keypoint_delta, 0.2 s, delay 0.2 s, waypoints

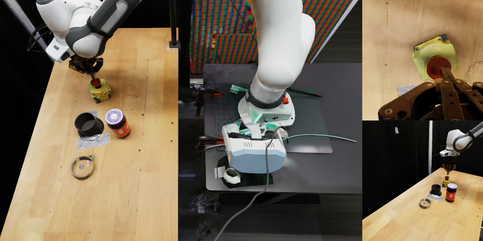R -351 734 574, 0 100 0, 99 0 10, 0. Camera 865, 0 89 45, 100 0 0

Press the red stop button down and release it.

R499500500494500499503500500
